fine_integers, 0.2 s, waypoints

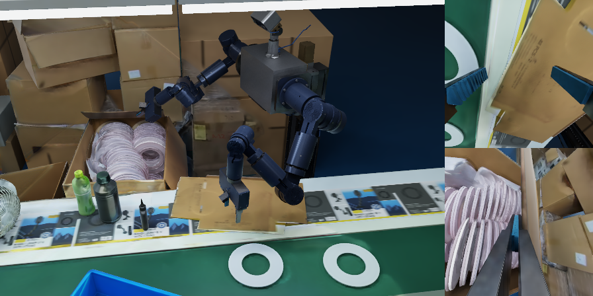R 613 -353 146, 50 -57 -65, -29 -82 50, 0. L 466 422 88, 2 -2 -100, 1 -100 2, 91. Base. Camera 1000 1490 1201, -34 -75 -56, -91 42 0
61350,-35271,14604,24110,-1628,7806,0,46610,42180,8791,31168,237,326,9143,0,0,0

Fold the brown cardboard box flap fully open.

59368,-38215,18062,24418,-1890,8432,0,46601,42198,8785,31170,243,321,9143,1,-1,8
